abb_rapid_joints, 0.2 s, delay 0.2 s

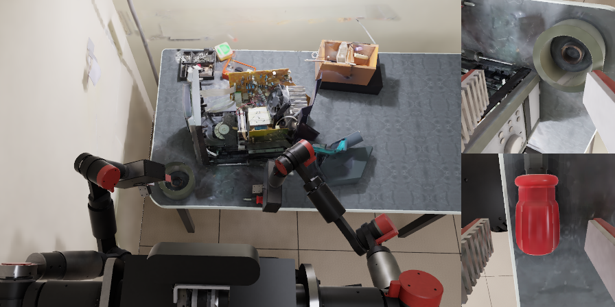R joints 137 -87 -132 -69 36 101 -48, 365 -141 46, 0 8 -100, 100 -5 0, 52. L joints -101 -112 113 -129 -3 128 147, 358 184 216, 18 -42 -89, -6 90 -43, 52. Camera -39 -47 1383, 38 2 -92, 2 -100 -1
T_ROB_R: MoveAbsJ [137.3,-86.9,-131.9,-69.4,36.0,101.2,-48.0], vmax, fine, tool0;
T_ROB_R: g_MoveTo 52.0;
T_ROB_L: MoveAbsJ [-101.0,-112.3,113.5,-129.3,-2.6,128.1,146.5], vmax, fine, tool0;
T_ROB_L: g_MoveTo 51.7;

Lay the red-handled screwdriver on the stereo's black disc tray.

T_ROB_R: MoveAbsJ [136.1,-87.7,-133.5,-65.2,35.2,96.5,-49.5], vmax, fine, tool0;
T_ROB_R: g_MoveTo 52.3;
T_ROB_L: g_MoveTo 52.2;
